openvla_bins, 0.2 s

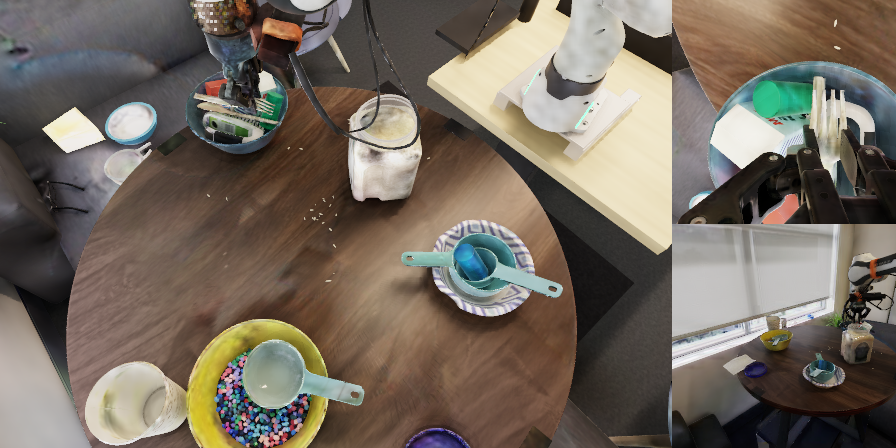R -139 -204 712, 1 43 90, -21 88 -42, 20. Camera 626, -1 -46 -89

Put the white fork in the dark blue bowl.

128 130 132 128 127 128 0
